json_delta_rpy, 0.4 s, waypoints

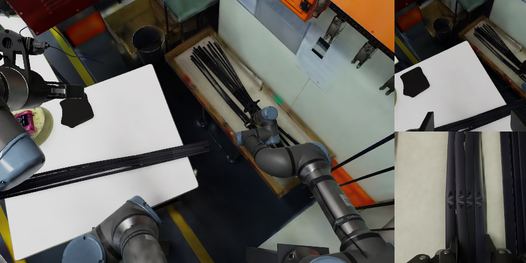R 765 -208 34, 24 22 -95, 67 -74 0, 34. L 372 355 1051, 49 -2 -87, -2 -100 1, 88. Camera 75 -6 1607, 36 7 -93, 8 -100 -4

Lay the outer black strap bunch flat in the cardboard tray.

{"right": {"position": {"x": -0.3, "y": -0.1, "z": 0.8}, "rotation": {"roll": 0.0, "pitch": -0.2, "yaw": 0.0}, "grip": 0.84}, "left": {"position": {"x": -3.3, "y": -22.8, "z": 4.9}, "rotation": {"roll": 2.5, "pitch": 0.9, "yaw": -3.9}}}
